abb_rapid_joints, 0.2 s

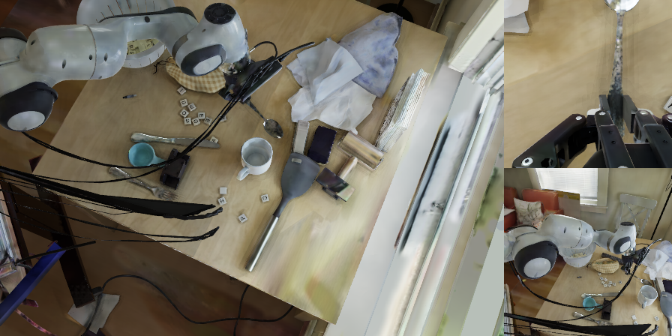R joints 2 67 -4 -56 -11 127 -102, 801 -40 39, 8 -19 -98, -93 -35 -1, 20. Camera 572 -611 1395, 12 26 -96, 92 -39 1
MoveAbsJ [2.2,66.9,-4.2,-55.7,-10.7,127.3,-102.5], vmax, fine, tool0;
g_MoveTo 19.9;

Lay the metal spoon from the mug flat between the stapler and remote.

MoveAbsJ [2.1,67.7,-4.2,-55.3,-10.6,127.8,-102.3], vmax, fine, tool0;
g_MoveTo 0.4;
